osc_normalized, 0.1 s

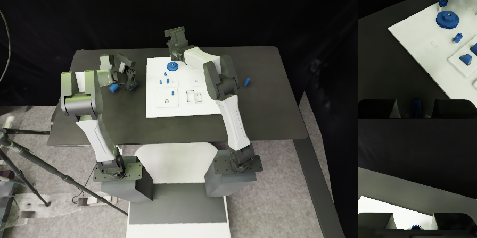R 588 -15 56, 79 21 -57, 26 -96 1, 12. L 436 209 20, 54 -47 -70, -63 -77 3, 11. Camera -192 2 830, 46 -2 -89, -6 -100 -1

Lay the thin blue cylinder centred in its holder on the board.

[0.000, 0.000, 0.000, 0.000, 0.000, 0.000, 1.00, 0.001, 0.000, 0.005, -0.002, -0.006, 0.000, 0.99]
